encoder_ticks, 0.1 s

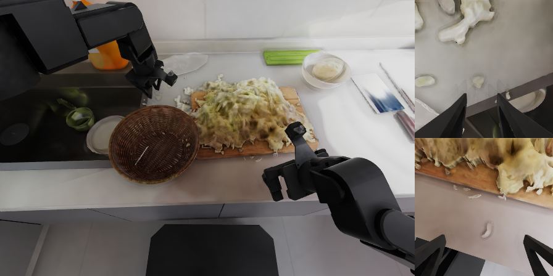R joints -7 40 53 -136 -16 -44 84, 369 -159 62, 41 15 -90, 35 -94 0, 99. L joints 75 -22 -90 50 2 -77 -8, 652 207 33, -1 -1 -100, -89 45 0, 38. Torso joints 67. Base. Camera 219 25 483, 50 0 -87, 1 -100 0
1967,2506,2651,501,1864,1544,2999,99,2898,1794,1025,2620,2069,1177,1952,38,67,0,0,2048

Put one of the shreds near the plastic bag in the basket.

1967,2506,2651,501,1864,1544,2999,99,2901,1801,996,2621,2066,1196,1969,38,67,0,0,2048
